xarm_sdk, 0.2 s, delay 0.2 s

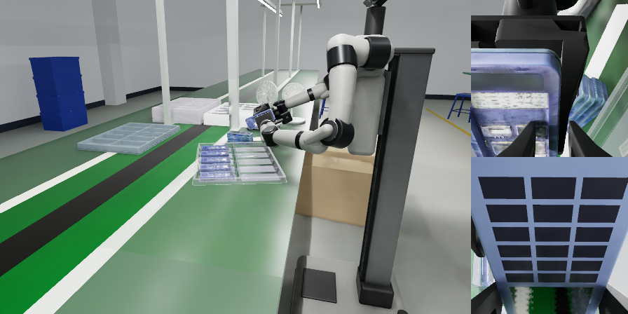R 413 -138 163, 27 95 -13, 42 0 91, 55. L 375 -114 155, 25 -96 -10, -42 -1 -91, 19. Camera 130 1278 477, 25 -91 -32, -96 -26 0
right.set_servo_cartesian([412.6, -137.7, 162.7, 98.2, -23.6, 160.8])
right.set_gripper_position(515)
left.set_servo_cartesian([374.7, -114.4, 154.9, -96.3, -23.8, -163.0])
left.set_gripper_position(181)

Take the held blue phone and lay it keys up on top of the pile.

right.set_servo_cartesian([411.7, -158.1, 163.5, 101.3, -21.8, 160.7])
right.set_gripper_position(129)
left.set_servo_cartesian([374.8, -94.0, 155.3, -99.7, -22.8, -161.8])
left.set_gripper_position(192)
